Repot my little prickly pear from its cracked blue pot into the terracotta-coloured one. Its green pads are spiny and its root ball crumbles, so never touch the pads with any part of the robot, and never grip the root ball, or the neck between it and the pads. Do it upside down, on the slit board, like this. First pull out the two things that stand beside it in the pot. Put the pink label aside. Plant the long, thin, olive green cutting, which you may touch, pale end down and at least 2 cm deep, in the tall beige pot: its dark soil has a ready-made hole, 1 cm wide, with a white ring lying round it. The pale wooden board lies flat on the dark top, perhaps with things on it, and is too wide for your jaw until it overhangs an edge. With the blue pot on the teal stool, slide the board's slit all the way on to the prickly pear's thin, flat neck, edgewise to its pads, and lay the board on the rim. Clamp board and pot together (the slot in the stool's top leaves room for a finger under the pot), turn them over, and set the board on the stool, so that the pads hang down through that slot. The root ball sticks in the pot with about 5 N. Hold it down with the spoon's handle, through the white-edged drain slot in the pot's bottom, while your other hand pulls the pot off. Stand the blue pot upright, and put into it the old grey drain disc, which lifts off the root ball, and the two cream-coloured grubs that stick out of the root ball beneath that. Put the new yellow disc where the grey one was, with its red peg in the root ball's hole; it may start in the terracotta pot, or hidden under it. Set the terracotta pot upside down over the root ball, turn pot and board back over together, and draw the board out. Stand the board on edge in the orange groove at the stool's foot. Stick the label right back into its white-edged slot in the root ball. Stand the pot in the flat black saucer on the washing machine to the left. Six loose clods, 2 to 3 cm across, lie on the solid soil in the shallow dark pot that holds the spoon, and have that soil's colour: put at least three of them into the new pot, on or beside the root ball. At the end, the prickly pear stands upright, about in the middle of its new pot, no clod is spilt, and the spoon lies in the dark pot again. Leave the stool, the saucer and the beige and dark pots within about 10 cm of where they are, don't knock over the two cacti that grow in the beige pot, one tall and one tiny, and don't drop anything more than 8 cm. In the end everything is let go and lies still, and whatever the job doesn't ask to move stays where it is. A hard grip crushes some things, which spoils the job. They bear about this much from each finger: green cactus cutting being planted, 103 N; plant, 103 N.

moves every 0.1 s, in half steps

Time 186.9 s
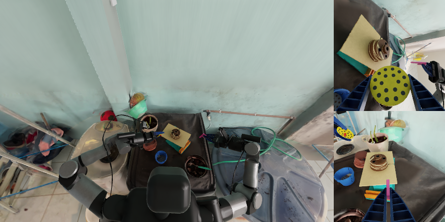C549 R572709371422538550554500584005e616713282 L499708371579541545551415486061e391680300

L572538489539536529490e539554559
L575534492542534529490e545562559
L575526501546532525490e554570557
L575520509549530523490e559578551
L567514519548524521490e564582544
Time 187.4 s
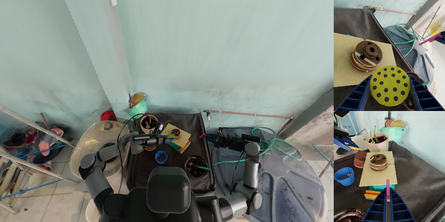C549 R572709371422538550554500584005e616713282 L517716371580544540559448438061e404697314

L560506526546518520490e570584536
L551500534545510515490e573586525
L540500539539504512490e573584513
L527502543531498512490e573580505
L514506547525492512490e572572498
